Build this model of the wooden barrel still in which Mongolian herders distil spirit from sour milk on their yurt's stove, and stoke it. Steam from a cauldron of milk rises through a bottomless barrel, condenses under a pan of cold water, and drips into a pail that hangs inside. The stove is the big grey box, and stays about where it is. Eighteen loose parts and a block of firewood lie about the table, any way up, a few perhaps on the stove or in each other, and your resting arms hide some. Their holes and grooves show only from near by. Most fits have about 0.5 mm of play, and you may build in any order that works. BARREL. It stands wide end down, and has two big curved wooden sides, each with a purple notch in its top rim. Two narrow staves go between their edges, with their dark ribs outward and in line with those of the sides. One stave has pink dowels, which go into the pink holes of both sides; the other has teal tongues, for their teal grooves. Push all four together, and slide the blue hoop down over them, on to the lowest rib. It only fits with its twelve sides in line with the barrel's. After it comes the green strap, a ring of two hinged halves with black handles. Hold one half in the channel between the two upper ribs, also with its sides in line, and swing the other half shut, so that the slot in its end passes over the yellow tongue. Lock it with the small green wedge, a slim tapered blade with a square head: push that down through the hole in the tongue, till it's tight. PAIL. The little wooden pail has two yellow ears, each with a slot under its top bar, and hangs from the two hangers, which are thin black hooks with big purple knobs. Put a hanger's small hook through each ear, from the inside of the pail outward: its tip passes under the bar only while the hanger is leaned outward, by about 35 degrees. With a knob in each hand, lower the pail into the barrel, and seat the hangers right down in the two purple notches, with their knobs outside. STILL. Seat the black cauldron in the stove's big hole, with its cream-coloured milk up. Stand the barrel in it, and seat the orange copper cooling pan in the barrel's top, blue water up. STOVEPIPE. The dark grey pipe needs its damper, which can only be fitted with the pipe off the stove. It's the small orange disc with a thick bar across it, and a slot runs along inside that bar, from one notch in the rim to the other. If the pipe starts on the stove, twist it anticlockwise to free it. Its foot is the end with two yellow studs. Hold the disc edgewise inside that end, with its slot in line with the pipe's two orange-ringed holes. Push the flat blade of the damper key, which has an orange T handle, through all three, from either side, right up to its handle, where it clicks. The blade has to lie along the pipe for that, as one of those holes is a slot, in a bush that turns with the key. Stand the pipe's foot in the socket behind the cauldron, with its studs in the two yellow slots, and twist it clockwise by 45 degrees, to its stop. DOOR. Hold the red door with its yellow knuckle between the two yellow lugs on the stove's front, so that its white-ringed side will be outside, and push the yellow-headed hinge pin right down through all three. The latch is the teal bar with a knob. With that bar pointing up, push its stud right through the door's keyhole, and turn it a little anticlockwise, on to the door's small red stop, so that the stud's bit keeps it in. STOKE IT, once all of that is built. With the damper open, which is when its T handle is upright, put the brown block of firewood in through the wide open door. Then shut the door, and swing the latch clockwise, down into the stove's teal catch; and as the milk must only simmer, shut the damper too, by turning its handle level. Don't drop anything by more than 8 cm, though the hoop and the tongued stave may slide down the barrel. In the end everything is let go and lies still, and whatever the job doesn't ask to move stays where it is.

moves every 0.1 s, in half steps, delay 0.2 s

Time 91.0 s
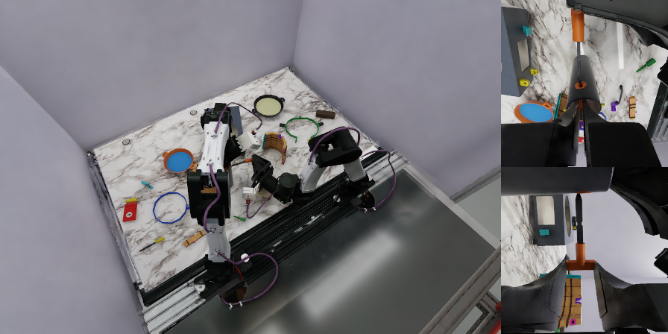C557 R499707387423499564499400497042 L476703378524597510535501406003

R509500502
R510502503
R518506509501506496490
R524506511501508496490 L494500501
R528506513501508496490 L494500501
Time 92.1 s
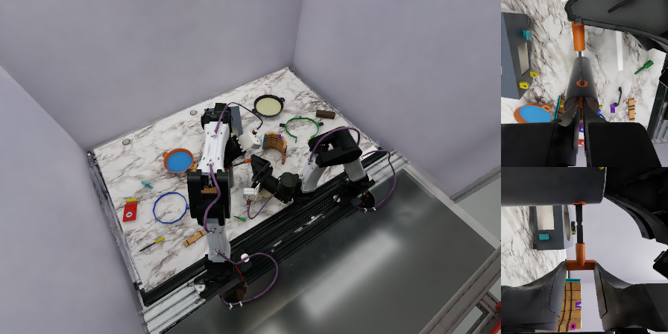C557 R498706386420498561501400497042 L477703378526596509535500406003

R514502511501508496490 L494500501
R511502508501508496490 L494500501
R508502506500506497490 L494500501
R505504504 L494500501
R503504502
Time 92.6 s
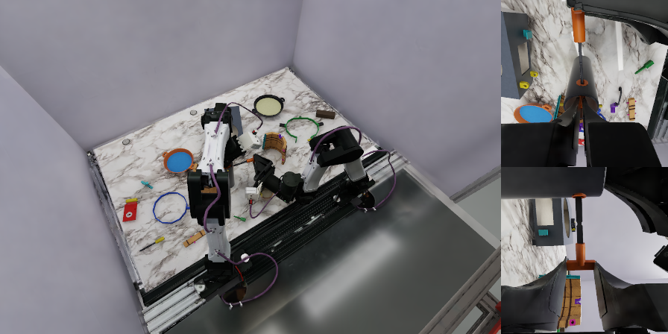C557 R500706387421498562501400497042 L477703378525596510535500406003

R502504501
R500504500
hold
hold
hold
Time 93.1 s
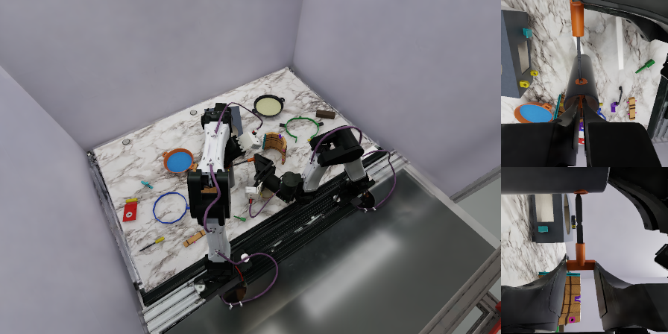C557 R501707388422499563499400497042 L477703378524596510535500406003

R500500500
R502500501
R506500502
R506498502
R506496502
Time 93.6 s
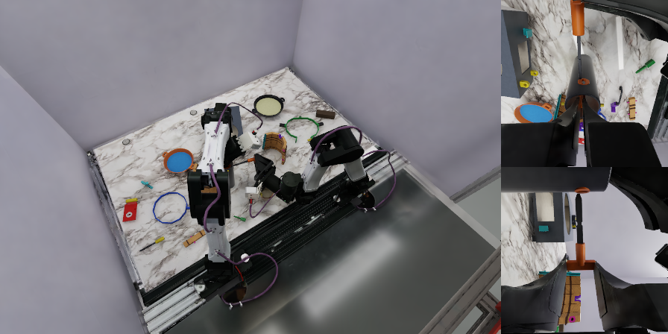C557 R501707388422499563499400497042 L477703378524597510535500406003

R506494502
R503494500
R501494498
R498492499
R498492499
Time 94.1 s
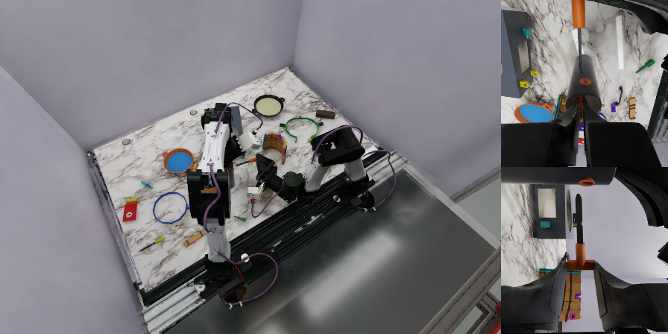C557 R503708388422500563497400496042 L477703378524597510535500406003

R498492499
R497492498498498506490
R498492499
R498492499
R498494499
R498496499
R498496499
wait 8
R498496499 L503500500500504500498
R500496497500502503490 L504500498498510499498
R499496494500504503490 L502500497498514499498
R499496494500506503490 L504500495498516499498
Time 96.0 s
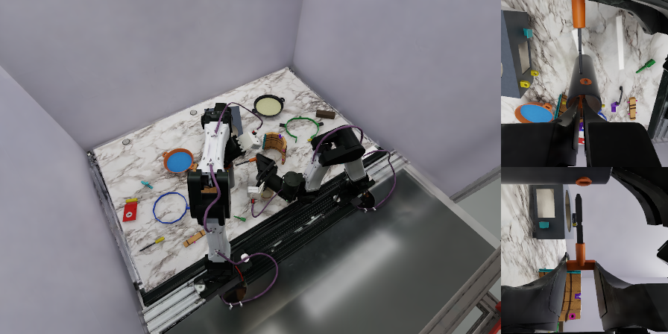C557 R503707388422500563498400497042 L477703378524596510534501406003

R498496493500506503490 L506502489497518500498
R497496490500508503490 L506502485496520499498
R498500489502508501490 L506500485496514499498
R500502490502508501490 L506500485494510498498
R500506490503508500490 L507502488494506498498
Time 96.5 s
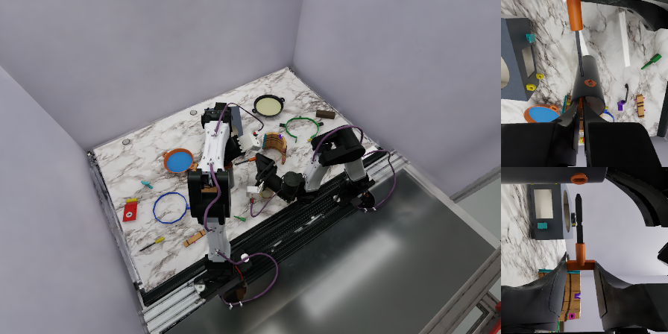C557 R502706388423498564500400498042 L476703379524597509526503403003

R502508491502508497490 L507500488494504498498
R501508488502508497490 L507500488495502496498
R501506488504508498490 L507500488
R500508487505508496490 L507500490
R500510490505508496490 L508500493
